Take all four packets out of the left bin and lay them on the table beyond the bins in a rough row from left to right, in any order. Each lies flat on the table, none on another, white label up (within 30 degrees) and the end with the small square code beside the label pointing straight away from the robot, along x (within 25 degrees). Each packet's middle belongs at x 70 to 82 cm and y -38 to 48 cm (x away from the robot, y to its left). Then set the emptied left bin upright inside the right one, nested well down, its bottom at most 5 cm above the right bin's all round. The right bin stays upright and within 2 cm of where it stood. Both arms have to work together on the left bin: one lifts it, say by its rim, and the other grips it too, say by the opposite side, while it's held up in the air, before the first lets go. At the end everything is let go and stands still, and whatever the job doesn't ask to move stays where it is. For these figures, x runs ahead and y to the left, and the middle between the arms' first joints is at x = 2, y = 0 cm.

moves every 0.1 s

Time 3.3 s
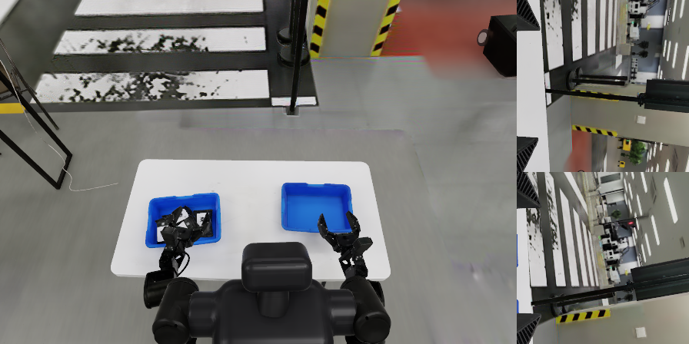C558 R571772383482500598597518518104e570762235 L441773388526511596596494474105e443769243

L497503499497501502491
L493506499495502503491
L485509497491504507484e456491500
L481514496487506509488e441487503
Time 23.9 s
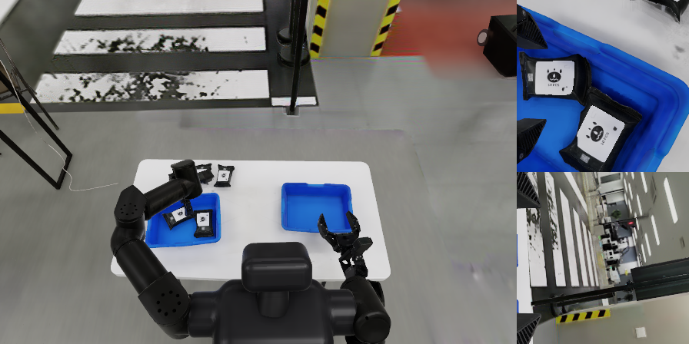C558 R571772383482500598597518518104e570762235 L418811402482598499552509415076e408713339

hold
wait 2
L498506500
L496512500502499501500
L492526498503499501500
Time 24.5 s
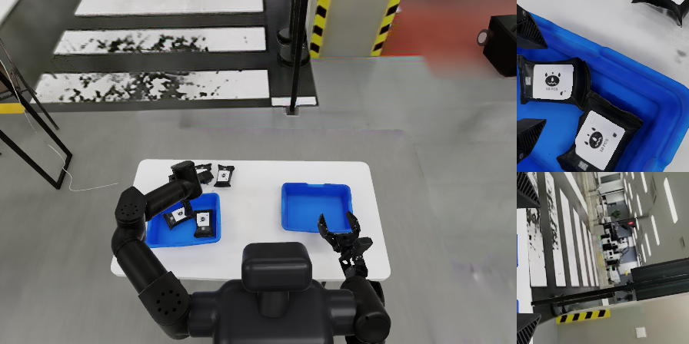C558 R571772383482500598597518518104e570762235 L416814404480598502552512415076e408716338

L491536497502498500500
L490538495
L493535497500499500500
L496527498
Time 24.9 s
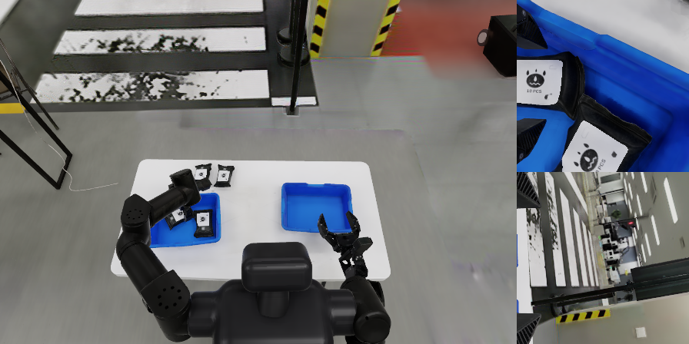C558 R571772383482500598597518518104e570762235 L413826403480598503553513416076e409722337

L496521498
L498513500
L498509500
L499508499
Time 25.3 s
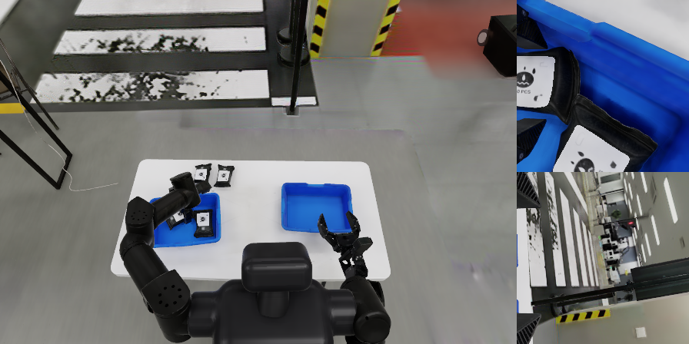C558 R571772383482500598597518518104e570762235 L412832403480598502553513416076e411726337

L499509498
L500506498500500500460
L501502499500500500460
L501500500500500500460
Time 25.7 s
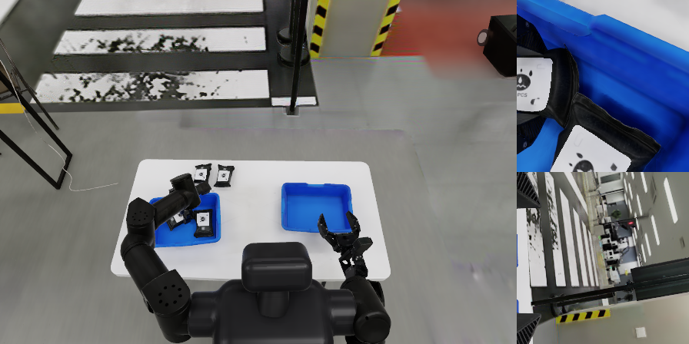C558 R571772383482500598597518518104e570762235 L412834403480598502553513416060e412727337

L500501499500500500460
L500497499500500500460
L500493500500500500460
L500482502
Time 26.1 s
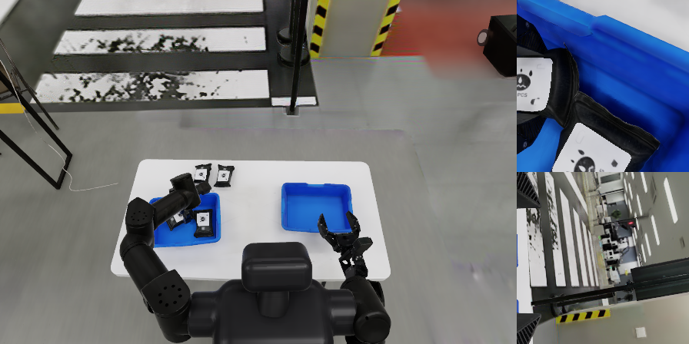C558 R571772383482500598597518518104e570762235 L412832402480598502553513416060e411725337

L500473502
L501462505
L502455507
L503455510
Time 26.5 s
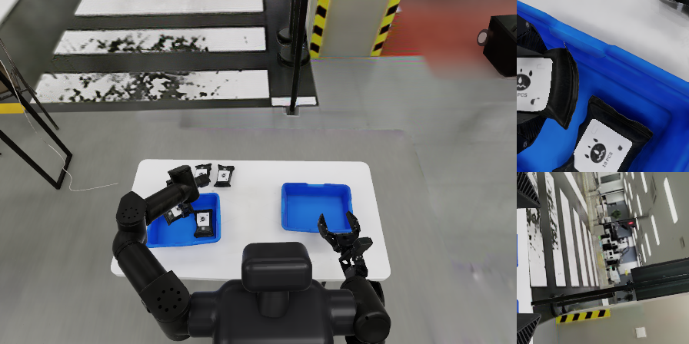C558 R571772383482500598597518518104e570762235 L413819403480598502553512416060e408719337

L503459511
L502470508
L500479506
L499491502
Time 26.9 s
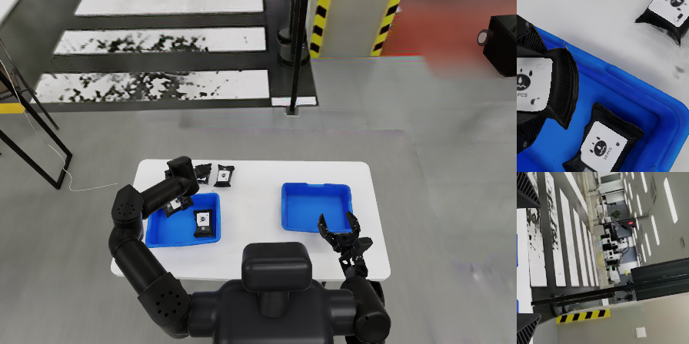C558 R571772383482500598597518518104e570762235 L414807406480598502553513416060e407712338

L499497500
hold
hold
hold
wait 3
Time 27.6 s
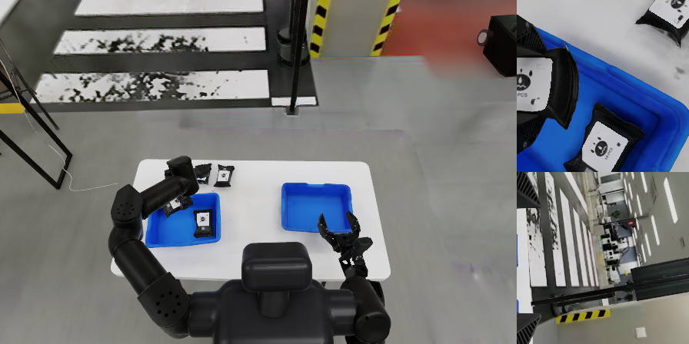C558 R571772383482500598597518518104e570762235 L414806406480598502553513416060e407712338

L504498503501504500504
L508497506502507500500
L517495511503515500500
L522495514504521500500
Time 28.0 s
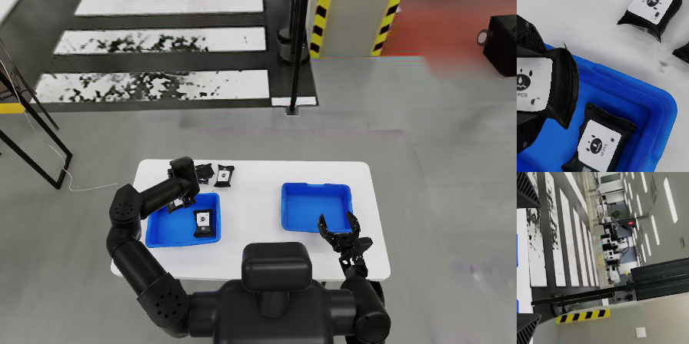C558 R571772383482500598597518518104e570762235 L419805409481598509539516409060e406710338

L531493518505528501500
L536492521506532502500
L541493523507535504500
L541495524507537506500
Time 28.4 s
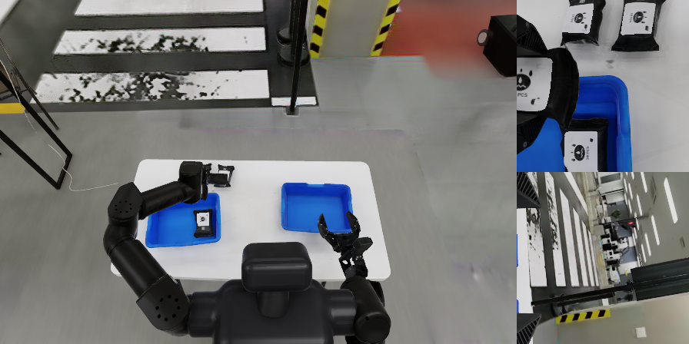C558 R571772383482500598597518518104e570762235 L432802417485596524500524403060e405707337

L542498525508537508500
L541500526509536509500
L542503524509535511500
L541504525510534513500e518504512
